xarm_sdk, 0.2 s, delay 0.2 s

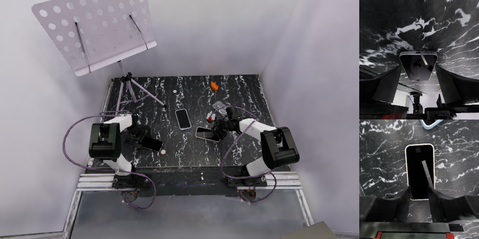R 261 -158 44, 18 66 -73, 95 -31 -4, 42. L 228 251 14, -4 -8 -100, 94 -34 -1, 84. Camera -180 25 960, 51 2 -86, 0 -100 -2
right.set_servo_cartesian([261.2, -158.0, 43.9, -176.7, -42.8, 69.9])
right.set_gripper_position(423)
left.set_servo_cartesian([227.8, 250.8, 13.8, -179.2, 5.3, 70.1])
left.set_gripper_position(843)

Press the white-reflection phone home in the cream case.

right.set_servo_cartesian([256.7, -173.6, 32.3, -179.5, -46.0, 74.8])
right.set_gripper_position(420)
left.set_servo_cartesian([227.9, 250.8, 13.9, -179.2, 5.3, 70.1])
left.set_gripper_position(846)
